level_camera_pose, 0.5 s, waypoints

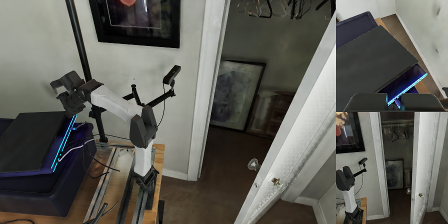R -440 580 693, -74 60 32, 49 15 86, 0. Camera 892, 0 62 78, 100 0 0
R390645423426560532549515586000

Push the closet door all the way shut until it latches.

R410633428426547548562520576000
